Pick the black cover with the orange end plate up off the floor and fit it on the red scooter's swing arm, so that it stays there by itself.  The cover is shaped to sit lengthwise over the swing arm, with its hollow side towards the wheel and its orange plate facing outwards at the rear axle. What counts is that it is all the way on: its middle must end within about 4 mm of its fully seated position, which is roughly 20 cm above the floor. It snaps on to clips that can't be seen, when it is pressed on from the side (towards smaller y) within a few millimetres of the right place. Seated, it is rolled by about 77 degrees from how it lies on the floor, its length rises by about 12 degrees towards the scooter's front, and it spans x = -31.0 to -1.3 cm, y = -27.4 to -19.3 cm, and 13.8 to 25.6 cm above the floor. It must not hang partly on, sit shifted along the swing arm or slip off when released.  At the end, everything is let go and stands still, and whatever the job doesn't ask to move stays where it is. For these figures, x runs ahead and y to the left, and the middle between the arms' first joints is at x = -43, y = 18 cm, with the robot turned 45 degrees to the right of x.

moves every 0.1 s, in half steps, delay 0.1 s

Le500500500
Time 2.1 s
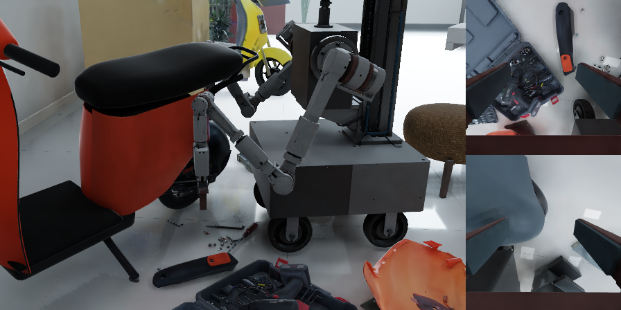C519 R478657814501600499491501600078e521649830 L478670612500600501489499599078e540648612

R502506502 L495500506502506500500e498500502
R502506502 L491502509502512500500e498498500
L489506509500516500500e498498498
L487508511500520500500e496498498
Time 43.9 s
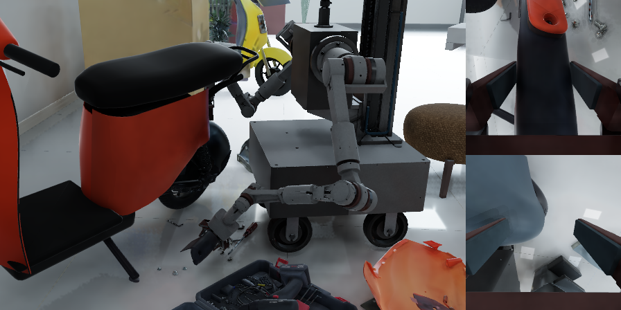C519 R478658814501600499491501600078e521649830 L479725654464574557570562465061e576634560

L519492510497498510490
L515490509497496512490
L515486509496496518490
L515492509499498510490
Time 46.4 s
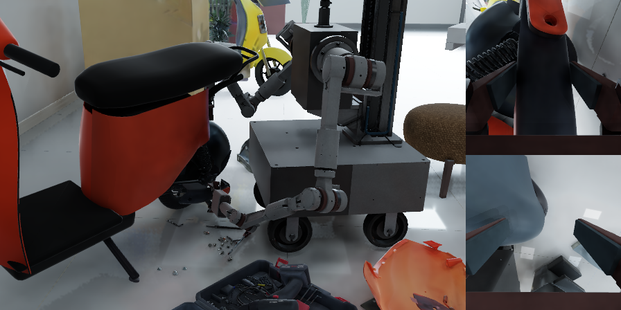C519 R478658814501600499491501600078e521649830 L478704720470514594485597481061e561653590

hold
hold
hold
hold
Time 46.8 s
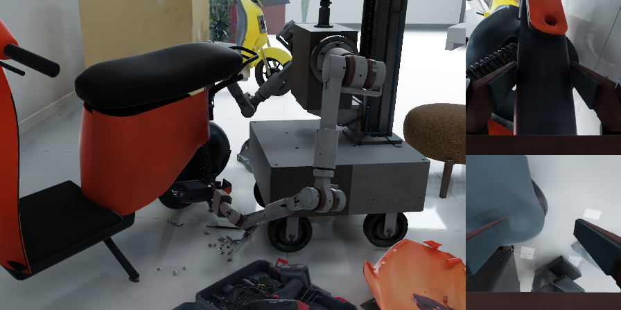C519 R478658814501600499491501600078e521649830 L479705721471513595484597481061e560653593

L486498523e492506521
L459494572e479520574
L441488609e471528616
L451486594e476520600
L478490544e489508547
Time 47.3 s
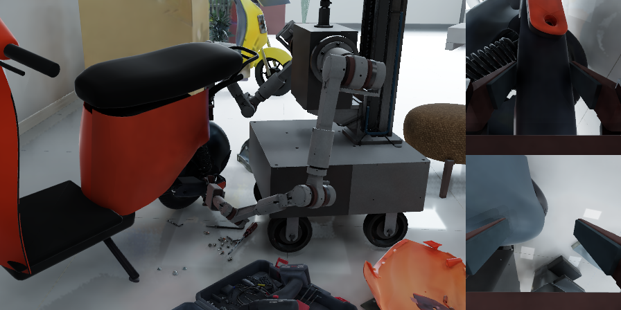C519 R478658814501600499491501600078e521649830 L472704734471514595484597481061e557656605

L495496512
hold
hold
hold
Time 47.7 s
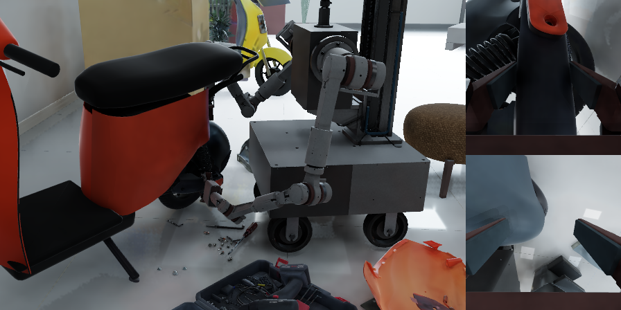C519 R478658814501600499491501600078e521649830 L470703740471513595484597482061e555657611

hold
L496498502
L492498503
L488498503
L492498501
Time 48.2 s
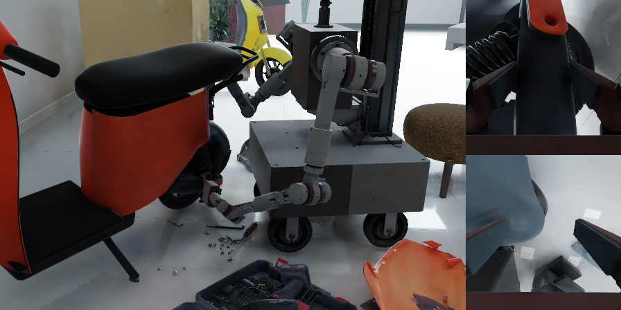C519 R478658814501600499491501600078e521649830 L469703740471514595484597481061e555657611

L494498503e507506515
L494500503e506506517
L490498503
L494498503
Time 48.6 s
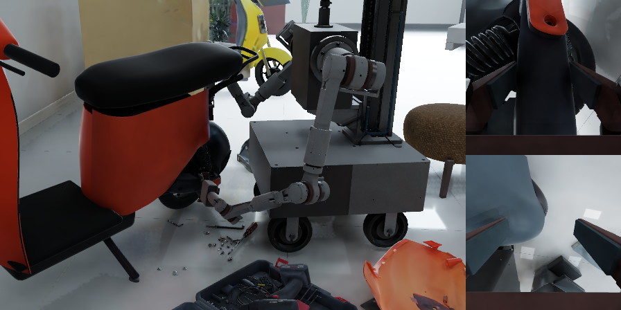C519 R478658814501600499491501600078e521649830 L467703740471514595484597481061e554658613

L494498503
L496500502
L496500502
L496498504e505504513
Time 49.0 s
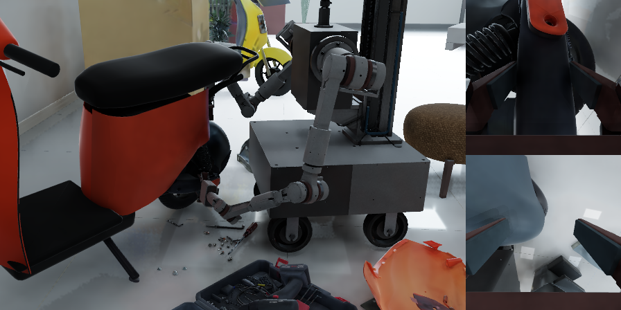C519 R478658814501600499491501600078e521649830 L466704741471514595484597481061e554657614

L496498504e507504513
L494498503
L496498504
L494498501
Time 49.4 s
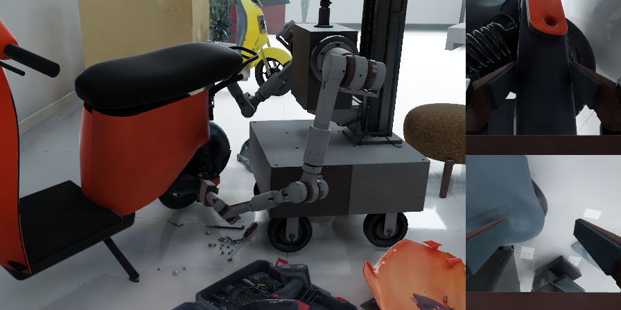C519 R478658814501600499491501600078e521649830 L466704741471514595485597481061e554658616

L496498502
L496498502
L496498504
L496498504
